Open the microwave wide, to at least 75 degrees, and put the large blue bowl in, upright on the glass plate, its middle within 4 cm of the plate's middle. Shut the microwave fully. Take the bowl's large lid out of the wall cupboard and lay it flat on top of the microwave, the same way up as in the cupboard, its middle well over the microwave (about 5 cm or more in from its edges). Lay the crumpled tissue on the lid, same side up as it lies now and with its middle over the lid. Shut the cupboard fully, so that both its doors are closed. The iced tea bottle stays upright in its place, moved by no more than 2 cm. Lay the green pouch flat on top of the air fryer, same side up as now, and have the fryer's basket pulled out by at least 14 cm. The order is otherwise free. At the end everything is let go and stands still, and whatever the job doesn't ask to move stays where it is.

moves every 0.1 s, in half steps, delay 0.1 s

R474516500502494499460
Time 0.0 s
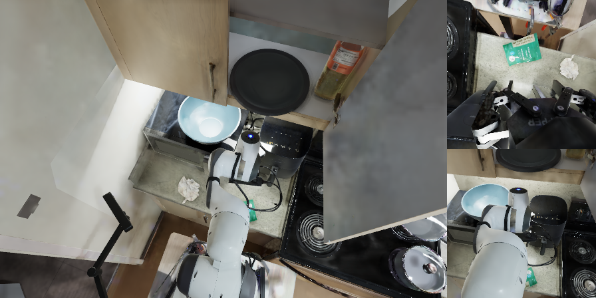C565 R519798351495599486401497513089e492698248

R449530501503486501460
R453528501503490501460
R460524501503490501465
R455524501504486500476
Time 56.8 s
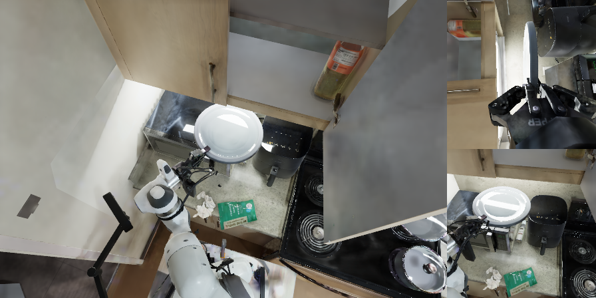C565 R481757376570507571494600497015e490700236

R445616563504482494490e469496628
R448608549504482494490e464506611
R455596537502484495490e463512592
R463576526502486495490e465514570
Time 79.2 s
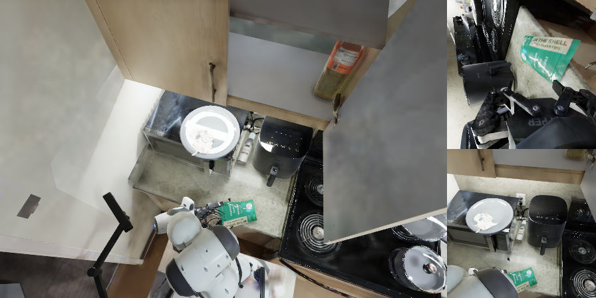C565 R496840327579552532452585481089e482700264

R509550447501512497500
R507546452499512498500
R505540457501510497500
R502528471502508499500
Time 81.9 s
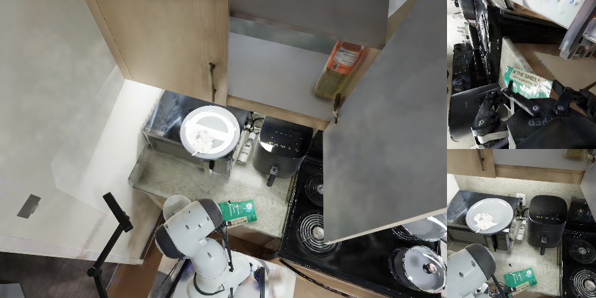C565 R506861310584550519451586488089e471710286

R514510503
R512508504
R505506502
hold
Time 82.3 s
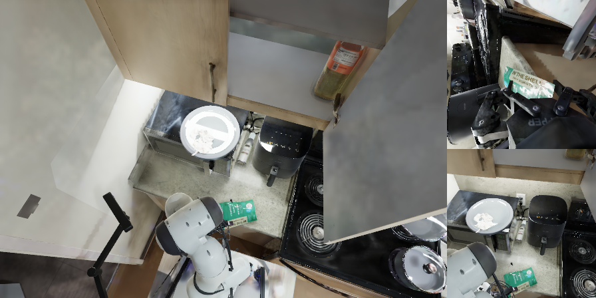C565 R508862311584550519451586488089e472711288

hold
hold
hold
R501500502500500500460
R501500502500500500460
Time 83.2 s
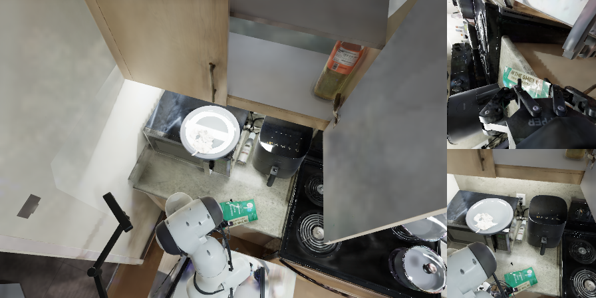C565 R508862311584551519451586488045e472711288

R500500500500500500460
R500500500500500500466
R500500500500500500475
R497502499500500500483
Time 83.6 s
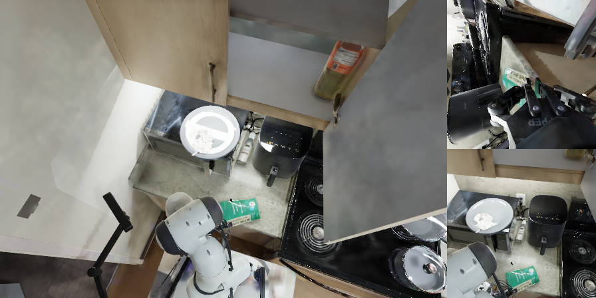C565 R508862311584550519451587489017e472711288

R497502499500500500484
R496502500500500500484
R497502499500500500484
R497502499
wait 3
R499476503
R500450506501500497490
R503428514502500495490
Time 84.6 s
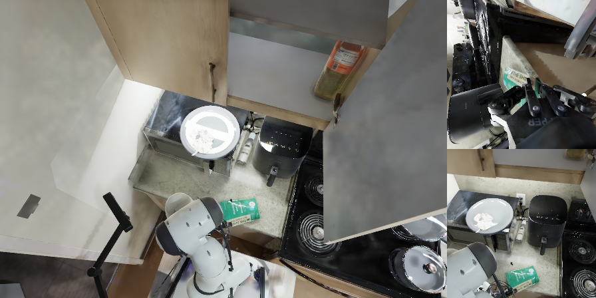C565 R508858312585550520451587489014e473709284

R508426514502500493487
R512432519501500491491
R513432523501500491494
R516432524502498488500
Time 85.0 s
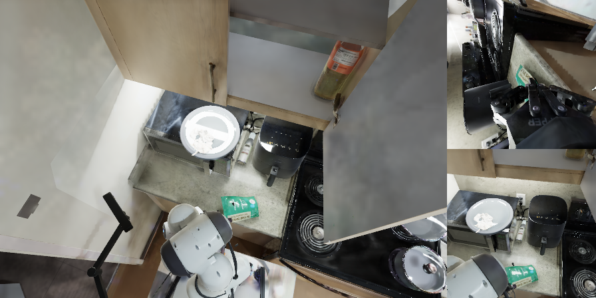C565 R509845316586546521455589490001e480702271

R519432525502500488500
R521432526502500488500
R519432527503500490500
R515454516502500493500
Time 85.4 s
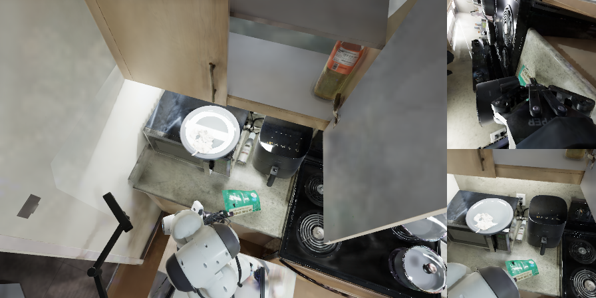C565 R511833322588541522460591490001e484700263

R510480503
R507496495
R507494497
R506492500
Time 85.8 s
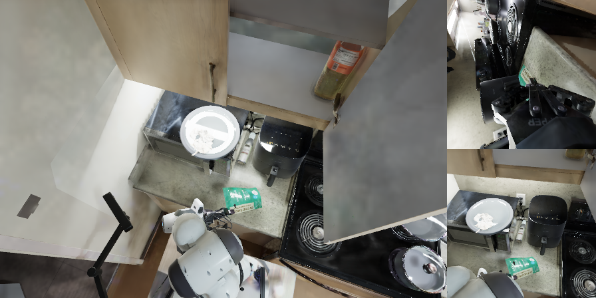C565 R511831322588541522461591490001e486699260

R506492500
R504494500
R503496501
hold
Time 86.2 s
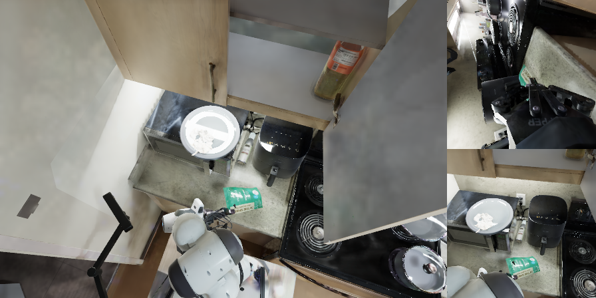C565 R512831322589540522462592490001e486699259

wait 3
R503464507502502493500
R504430516505506485500
R503396525505508481500
R501392525505508479500
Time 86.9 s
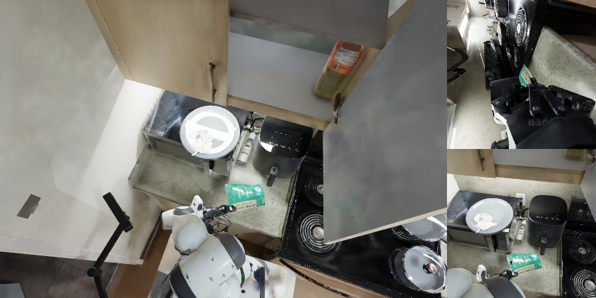C565 R513818325593531520470595494001e487699255

R508390527506510478500
R510390530506510478500
R522396539505506479500
R532400548505502481500
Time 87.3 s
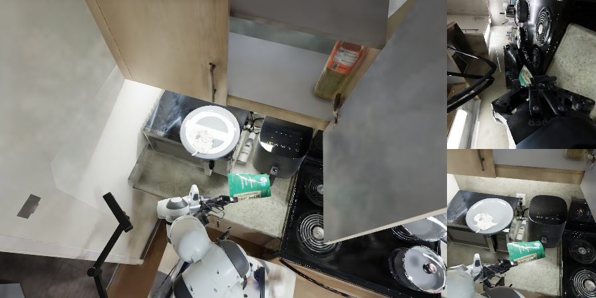C565 R516795332598515515485599500001e490698250

R549412554504500483500
R556418560505498485500
R567430566504494488500
R572440566503492490500
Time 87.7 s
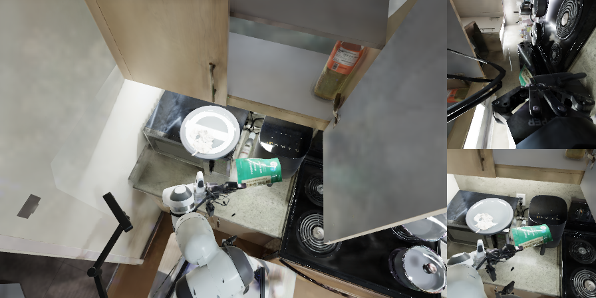C565 R527777343599503516496600504001e492698248

R564456558502492495500
R552464550502494495500
R544470545500494496500
R530480531
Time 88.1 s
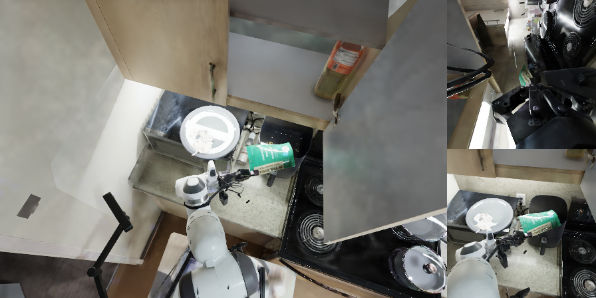C565 R539769353598499520500600506001e494698246

R536486535499494498500
R540488542500492496500
R556486553500492496500
R537492539499494498500
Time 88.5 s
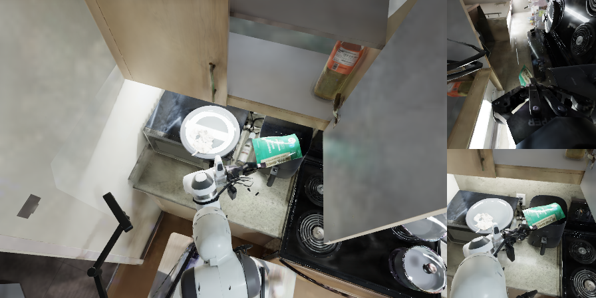C565 R548766361597497524502600506001e495698248

R528510538497490499500
R533528539497488499500
R552540548497486499500
R534526536497492499500
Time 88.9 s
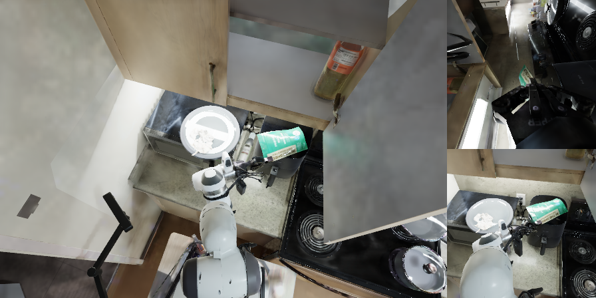C565 R556770368595497530502600505001e496698252

R519530531496490501500
R518544529496488501500
R531560535494486502500
R526544526496490501500
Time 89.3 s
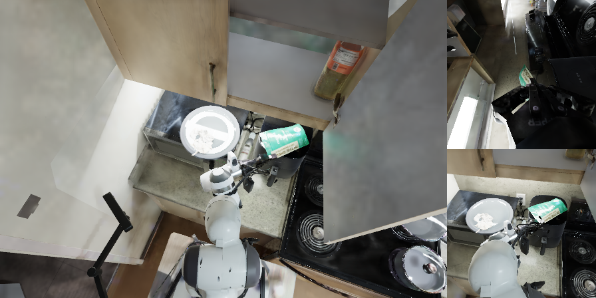C565 R561778374593498537501600501001e496699258

R511530522499492503500
R506528515498494501500
R510536513
R507530512498496501500
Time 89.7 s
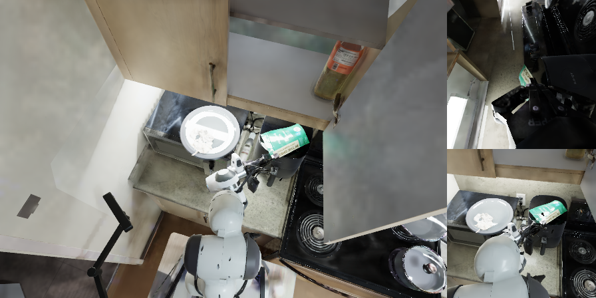C565 R563784377591500541500600500001e496700264

R504520509
R501518504
R501518502
R497520503
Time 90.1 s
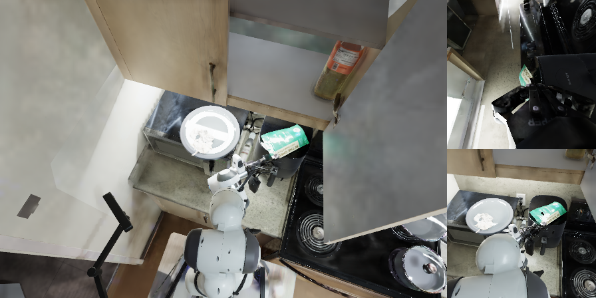C565 R564788377591501542500600499001e496700268

R497516503
R497516503
R499512503
R499508503
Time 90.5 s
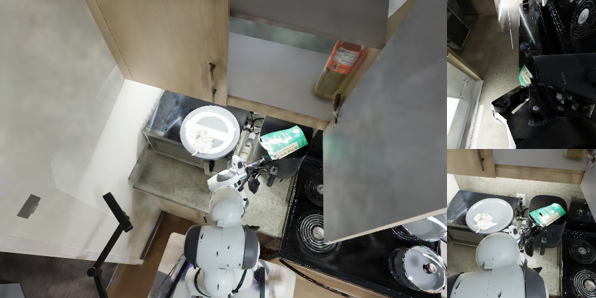C565 R564790378591500542500600500001e496701270

R499506503
R497506503
R497506503
R499506503
R499504503
hold
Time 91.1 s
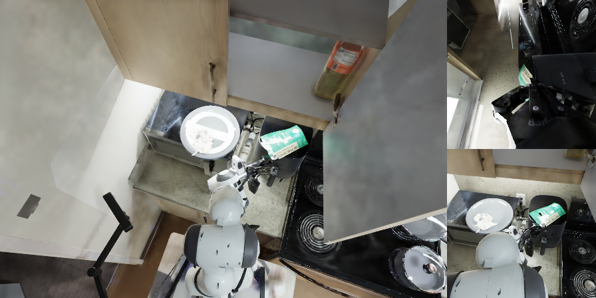C565 R564791378591500542500600500001e496701271

hold
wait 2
R500502500500500500540
R499502498500500500540
R499498498502500499540
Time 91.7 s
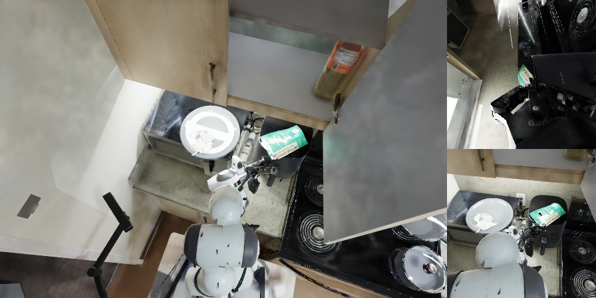C565 R564791378591501542499600499014e496701271

R499494498502500499540
R497498499500500500538
R497500497500500500529
R480500488500500500520
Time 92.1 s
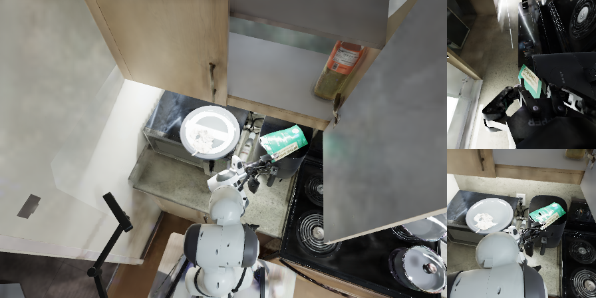C565 R564791378591500542500600500052e495701270

R462498481500500500510
R449496475
R456496477
R469496482
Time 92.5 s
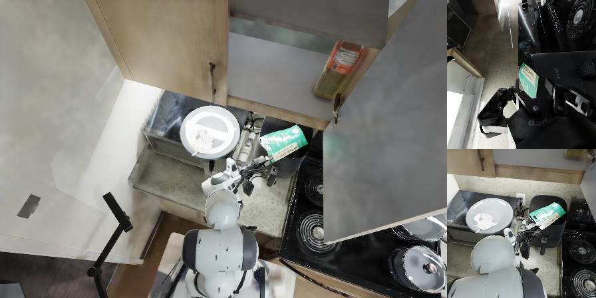C565 R555791374590500543500600500063e495700267

R478492487
R481490490
R483490490
R486494491
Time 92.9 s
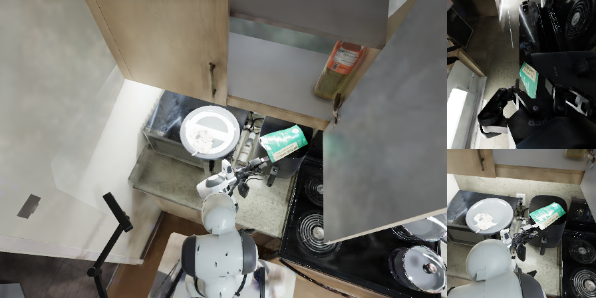C565 R551789372591500542500600500063e494700264

R488494492
R489492494
R488492492
R489494494
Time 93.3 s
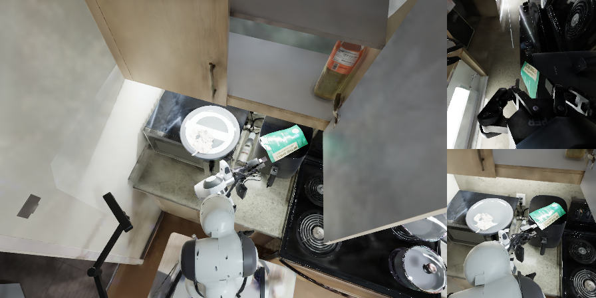C565 R549788371591500542500600500063e494699262

R494498496
hold
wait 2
R503502497498502501500e500500500
R507510491495506504500e500500500
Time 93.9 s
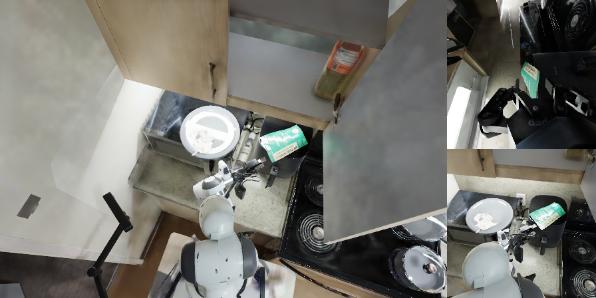C565 R548787370591500542500600499063e494699261

R516522481492510507500e501500502
R524534473487516511500e501500504
R528544463483520516500e501500504
R526552457480522521500e502500506
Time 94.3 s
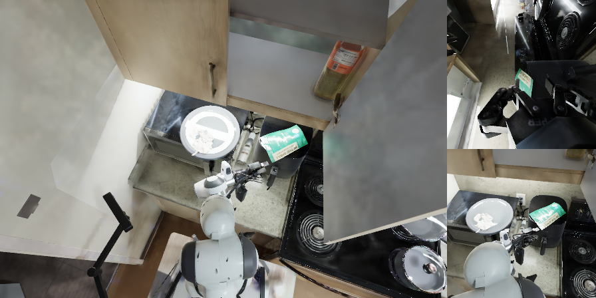C565 R553794364594511531492599491063e494699261

R526560451480524525500e501500504
R522566446478528530500e502500506
R515570445477528535500e503502507
R503570449479528539500e503502507
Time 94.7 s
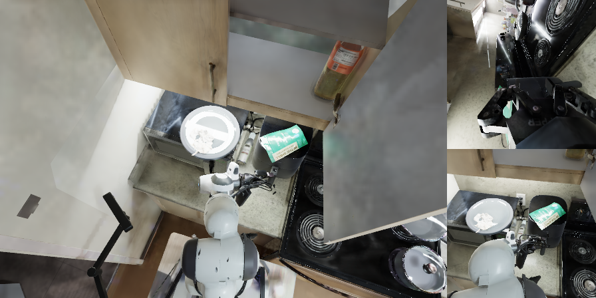C565 R557807353594534510468593480063e495699262

R495572448482526542500e505502507
R485568457484526545500e505502507
R478564466489524548500e507502508
R474558478494524550500e507502508
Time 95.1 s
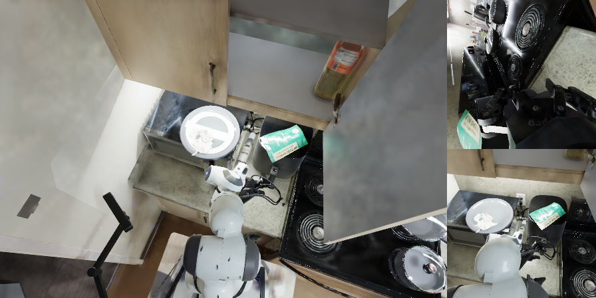C565 R555822343578562488437575479063e496699263

R471552492498520550500e507502508
R470542506505520550500e507502508
R471532520510518548500e507502508
R478522530516516545500e507502506
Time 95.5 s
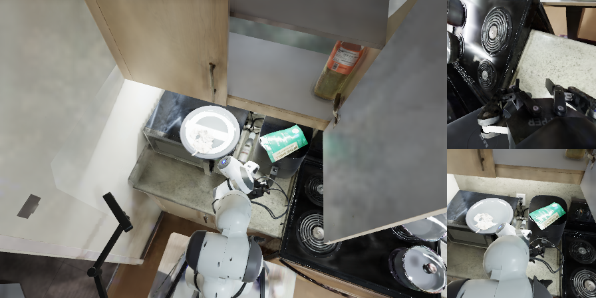C565 R548831343549585481413548492063e498700264

R486514540521516541500e509502507
R497504546524516538500e509502507
R507494551526514533500e509502507
R519488553528514528500e509502505
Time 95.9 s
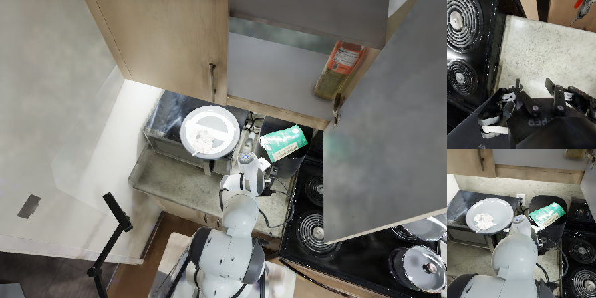C565 R547832352522597492403523509063e500700264

R528482549530514520500e509502505
R536480546528512517500e507502506
R542478541527512513500e507502506
R546478534523512510500e507502506
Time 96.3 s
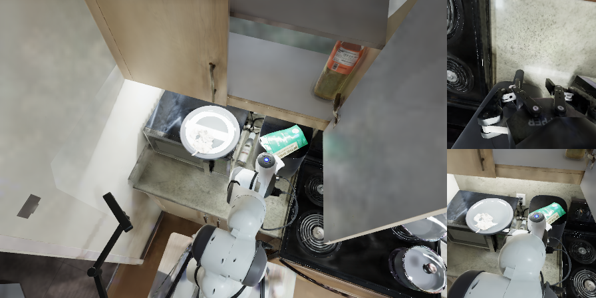C565 R554827361510599511403507522063e501700265

R542480529522510506500e507502506
R537482522519510503500e505502502
R535486516514508503500e505502502
R528490510509506501500e504502505
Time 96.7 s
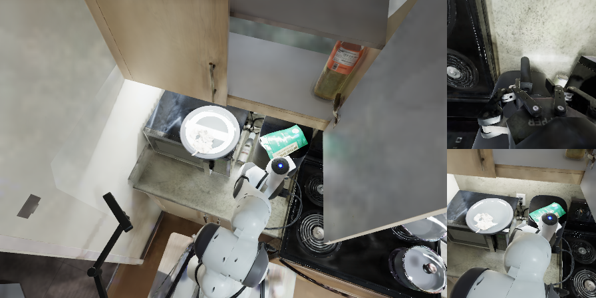C565 R562823365508597524404501529063e502700265

R518494508506504500500e503500503
R505498502e501500502
R500502500
hold
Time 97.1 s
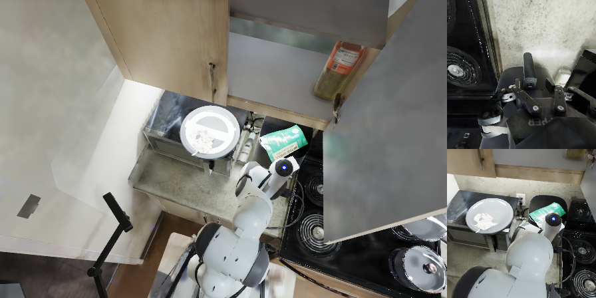C565 R564822366508596526405500531063e503700265

hold
hold
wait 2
R502518506
R504538511
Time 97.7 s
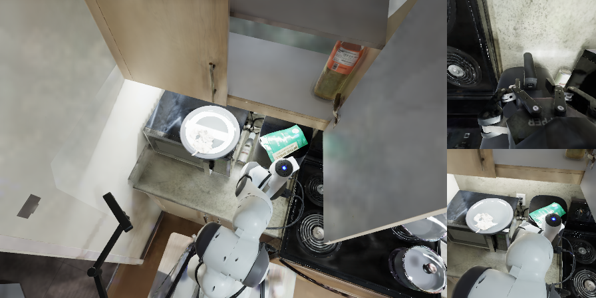C565 R564823366508596526405500531063e504701267

R506550515
R506542515
R503526512
R501512508
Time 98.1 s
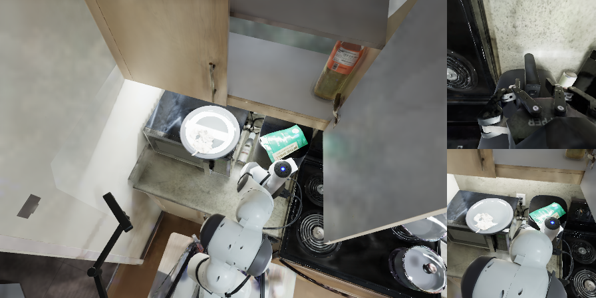C565 R565831368508596526405500531063e506703272

R503514507
R502514506
R502518506
R501516508
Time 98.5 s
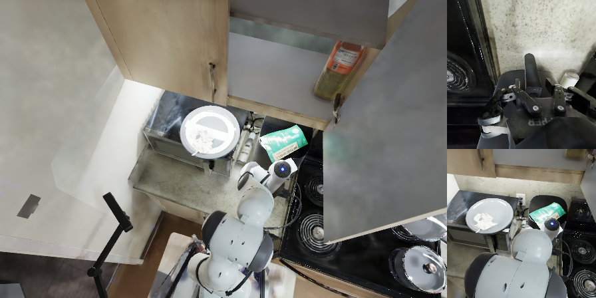C565 R565834369508596526405500531063e507704275

R501512508
R503514507
R502512506
R501506504
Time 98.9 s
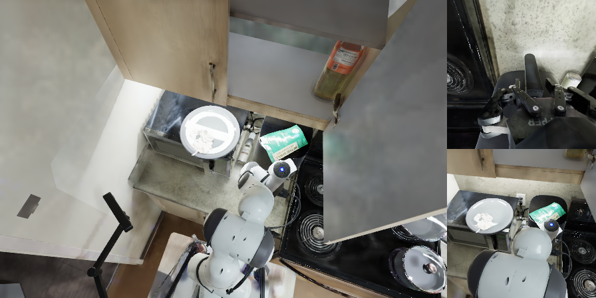C565 R566837370508596526405500531063e508705277

hold
hold
hold
hold
R500498500500500500460
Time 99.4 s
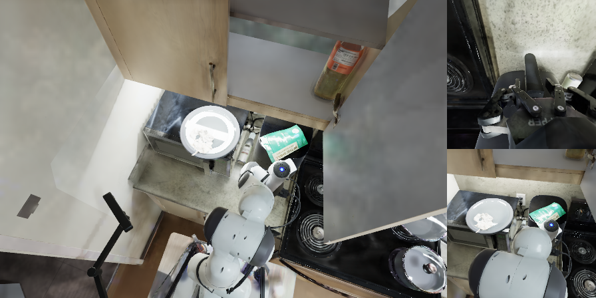C565 R566837370508596526405500531063e509705278

R500500500500500500460
R500500500500500500460
R500500500500500500460
R500500500500500500462
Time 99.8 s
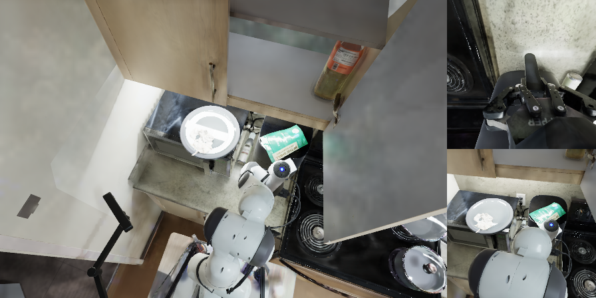C565 R565837370508596526405500531035e509705278

R502500499500500500466
R502500499500500500465
R502500499500500500465
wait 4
R497500477493504488490
R493500471490508480490
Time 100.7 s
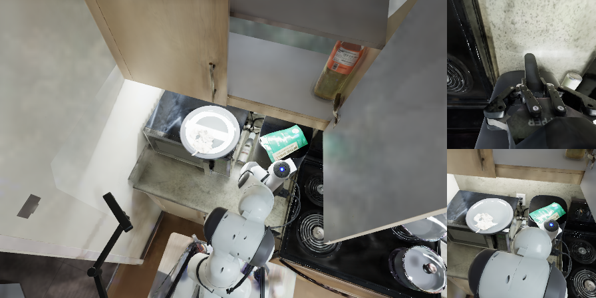C565 R565837370510596525405502531035e508704276

R485500446495506487490
R477500436501500504464
R471500428504496516463
R479500448502498510464
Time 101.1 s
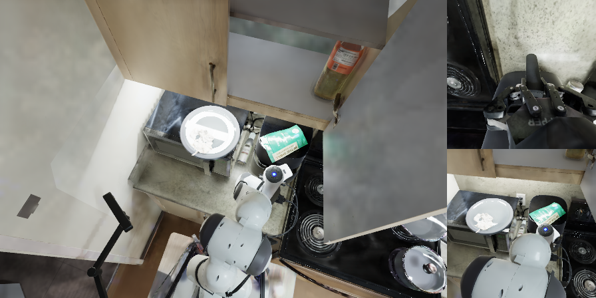C565 R562837358512597523406504533036e505702270

R480500450
R478498444
R479498446502496506490
R477498447504492509490
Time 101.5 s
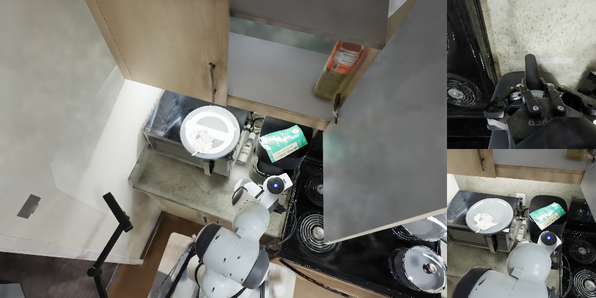C565 R558837347509597524405501532035e502700262

R481498458506494509490
R482498455
R484498465499500496490
R489498477498500494490
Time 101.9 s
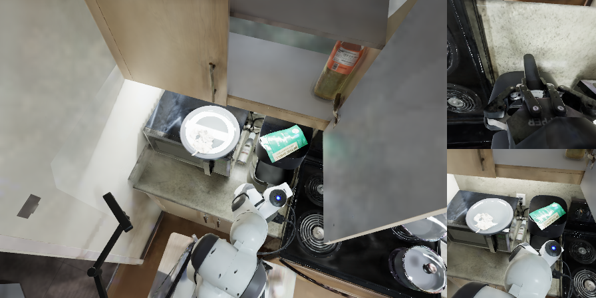C565 R555837339505597526405497530035e500699255

R491498482
R489498477501500504490
R487498479500500506490
R490498485499500503490
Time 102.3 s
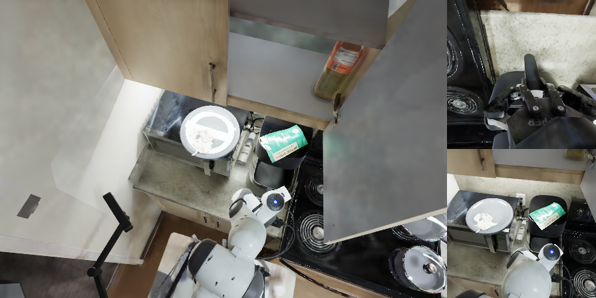C565 R554837335505597525405497530035e498698252

R493498488497500493490
R491498484499500492490
R491498484
R492498490501500504490
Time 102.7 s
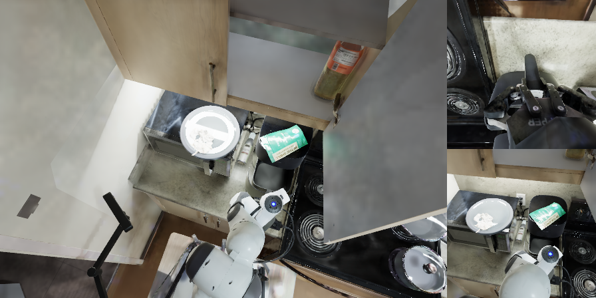C565 R553837332508597524405500530035e497698250

R495498498
R494498500
R496498501
R496498501
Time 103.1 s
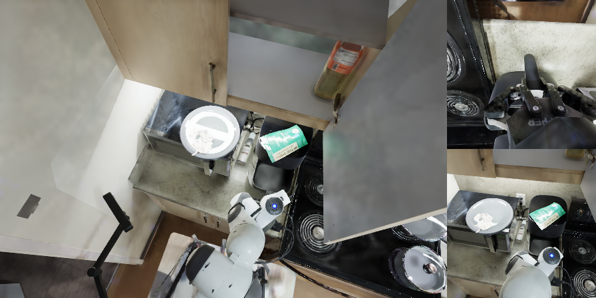C565 R553837332506597525405499530035e496698248

R496498501
R496498501
R496498501
R496498501
R496498501501500502521
R496498501501500502521
R493466492502500499521
R495436483501502497513
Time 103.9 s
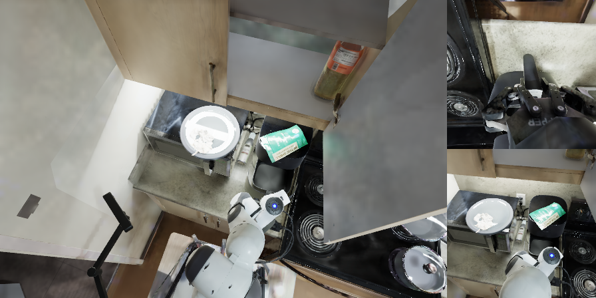C565 R552835332506597525405498530053e493699243

R496404469501506497500
R498396468499508498500
R503394475499512498500
R508394477497516499500
